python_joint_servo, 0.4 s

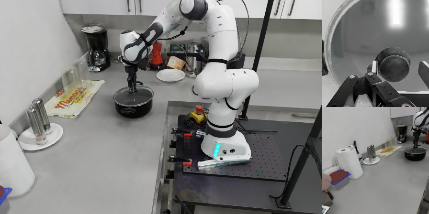R joints -74 30 36 -112 -28 134 -19, 464 -391 163, -5 -2 -100, 2 100 -2, 64. Camera 181 862 844, 8 -84 -54, -100 -9 0
arm.servo_j([-1.290, 0.523, 0.634, -1.963, -0.493, 2.332, -0.332])
arm.gripper.move(0.064)

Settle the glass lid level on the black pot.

arm.servo_j([-1.255, 0.547, 0.607, -1.927, -0.516, 2.315, -0.322])
arm.gripper.move(0.063)
